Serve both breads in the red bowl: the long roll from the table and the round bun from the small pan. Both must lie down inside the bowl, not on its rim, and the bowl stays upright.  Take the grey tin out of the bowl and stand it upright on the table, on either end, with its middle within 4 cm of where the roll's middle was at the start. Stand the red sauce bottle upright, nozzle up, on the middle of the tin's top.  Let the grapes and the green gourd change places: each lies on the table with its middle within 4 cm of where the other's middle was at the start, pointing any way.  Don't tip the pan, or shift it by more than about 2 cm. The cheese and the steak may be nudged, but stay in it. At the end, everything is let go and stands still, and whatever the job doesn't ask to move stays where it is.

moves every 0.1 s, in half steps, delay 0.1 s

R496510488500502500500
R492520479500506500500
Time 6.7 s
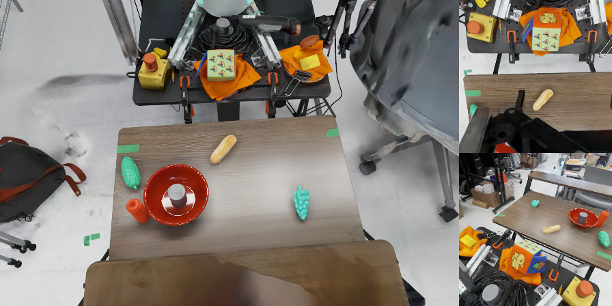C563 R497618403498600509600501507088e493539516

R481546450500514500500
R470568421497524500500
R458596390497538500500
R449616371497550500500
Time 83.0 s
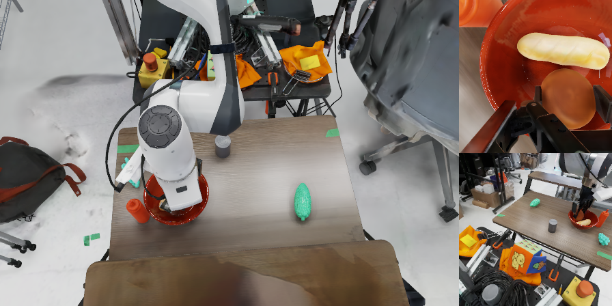C563 R474707323501600501544499590057e482573419

R495508489498500504514
R497504495500500503509
R492488499
R487476499
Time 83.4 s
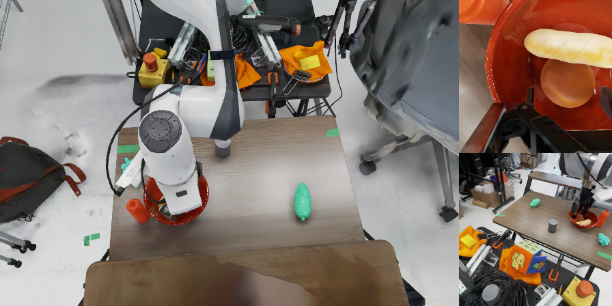C563 R473708321501600500544500590071e482575418

R473448497
R463424497
R443394489504498502508
R427374484504498499508
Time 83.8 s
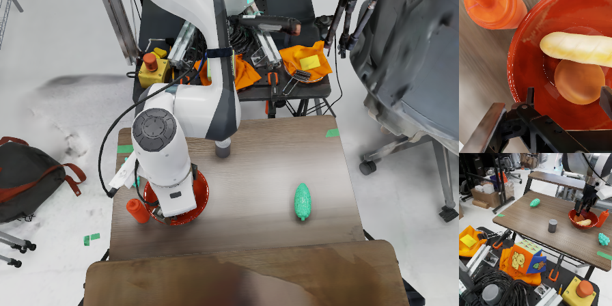C563 R470703317499600498545502589072e481575418

R414380476506498498512
R409398469508498497505
R413438489506498495508
R420472501506498495500
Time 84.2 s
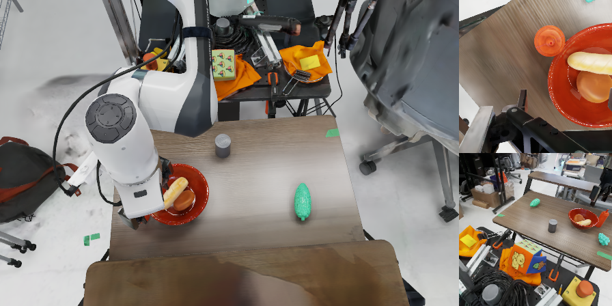C563 R456686312498600497545503589084e478572421

R438500517505498494500
R455512523505498494500
R478510521505498494500
R495502513505498494500
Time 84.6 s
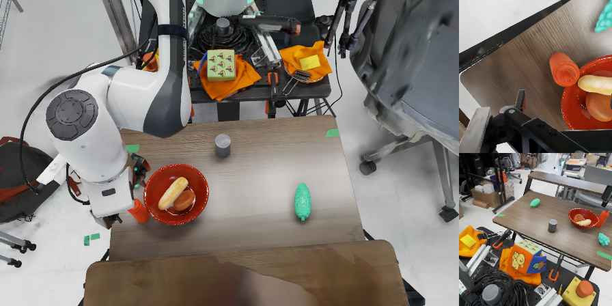C563 R445685312497600498545503589088e474574421

R504496509503498493500
R509494509503498493500
R507494510503498493500
R507494510503498493500
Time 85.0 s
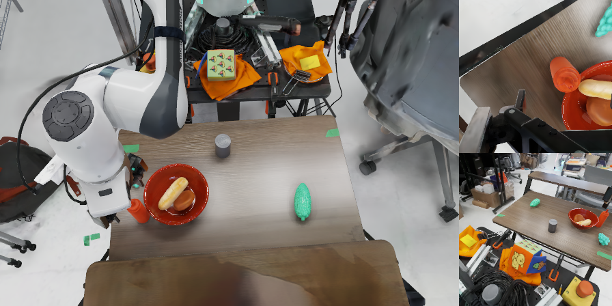C563 R444686312497600498545503589088e473574421

R507494510503498493500
R506494508504498495500
R505494506
R505496504
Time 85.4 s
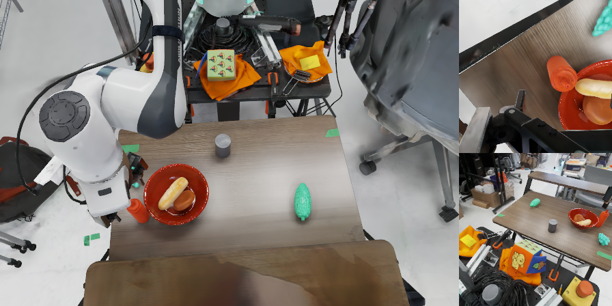C563 R445685313499600500544501590088e473574421

R504496502
hold
hold
hold
